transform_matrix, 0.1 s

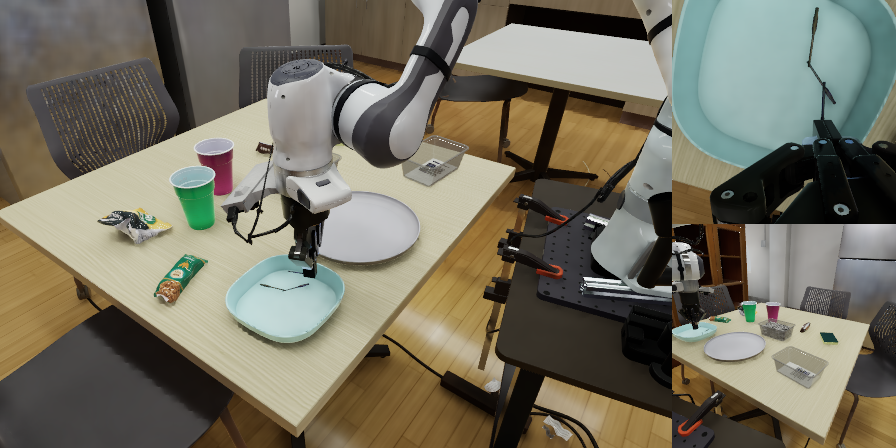R 511 261 61, -1 0 -100, 20 -98 -1, 3. Camera 215 790 583, 35 -74 -58, -91 -42 -1
matrix: 0.981 0.196 -0.013 0.511 0.196 -0.981 0.003 0.261 -0.013 -0.005 -1.000 0.061; gripper: 0.003

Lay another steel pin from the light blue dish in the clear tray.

matrix: 0.999 -0.036 -0.002 0.508 -0.036 -0.999 -0.001 0.224 -0.002 0.002 -1.000 0.065; gripper: 0.000
